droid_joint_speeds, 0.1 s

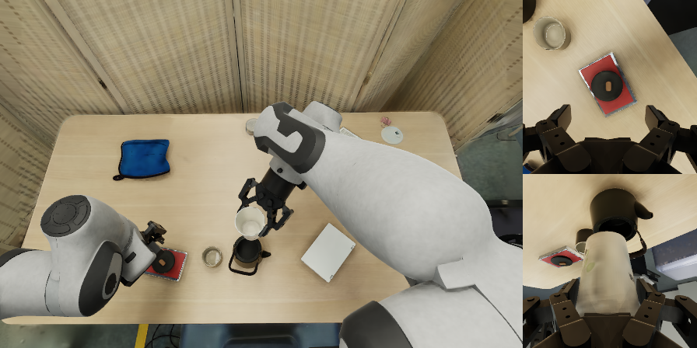R joints 29 17 -17 -123 44 99 -11, 395 -5 173, -55 53 -64, -71 -71 2, 65. L joints -8 -23 11 -167 8 144 84, 332 260 151, 0 0 -100, -73 69 0, 85. Camera 189 -24 895, 43 -1 -90, -5 -100 -1

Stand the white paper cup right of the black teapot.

[-0.15, -0.09, -0.11, -0.14, -0.18, -0.06, -0.17, 0.23, 0.00, 0.00, 0.00, 0.00, 0.00, 0.00, 0.00, 0.00]
